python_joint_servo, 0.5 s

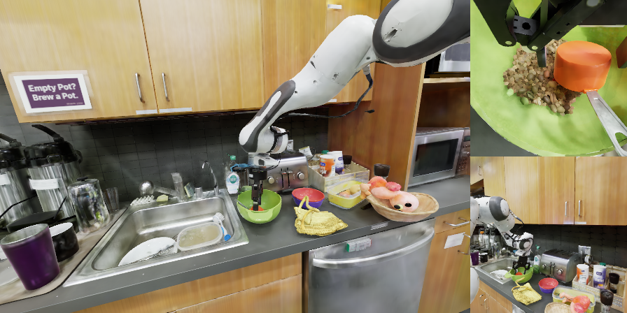R joints 26 39 -11 -96 24 125 131, 609 235 61, -16 19 -97, -75 62 25, 75. Camera 80 537 409, 90 -38 -21, -40 -91 -8
arm.servo_j([0.460, 0.676, -0.196, -1.671, 0.424, 2.190, 2.282])
arm.gripper.move(0.075)

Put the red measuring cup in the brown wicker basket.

arm.servo_j([0.460, 0.687, -0.183, -1.690, 0.446, 2.223, 2.279])
